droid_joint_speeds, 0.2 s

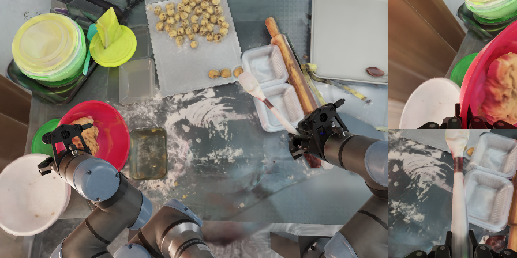R joints -46 -52 -140 -48 86 7, 354 -150 242, 41 29 -87, 58 -81 0, 22. L joints -43 -47 -147 -31 105 30, 278 490 279, 27 68 -68, 49 -71 -51, 7. Camera 145 55 1013, 28 9 -96, 3 -100 -8

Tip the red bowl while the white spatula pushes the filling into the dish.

[0.05, -0.30, 0.41, -0.27, 0.08, -0.23, 1.00, 0.00, 0.00, 0.00, 0.00, 0.00, 0.00, 1.00]
